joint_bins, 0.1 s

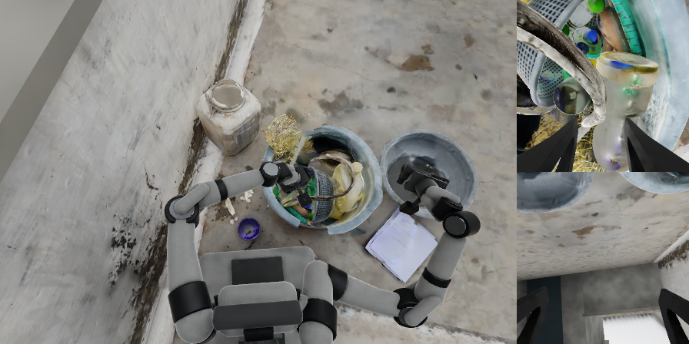R joints 39 78 94 -103 -49 -76 -38, 364 -540 523, 73 -23 -64, 40 91 13, 89. L joints -80 8 -79 -86 -6 0 -64, 400 -163 352, 1 -20 -98, -37 91 -19, 39. Camera 61 -8 1404, 36 -2 -93, -7 -100 -1

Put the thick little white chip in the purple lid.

128 128 128 128 128 128 128 254 129 127 128 129 128 128 128 113
